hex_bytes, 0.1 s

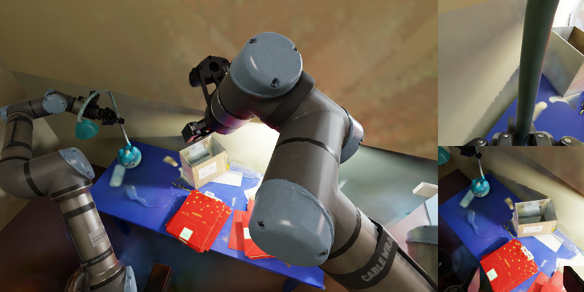R -22 392 410, -26 83 49, 88 0 47, 87. L -494 784 898, 82 56 13, 24 -13 -96, 14. Camera 1039, 0 73 68, 100 0 0

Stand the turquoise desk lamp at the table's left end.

8008008008008008000167F27FE809800800800FF9
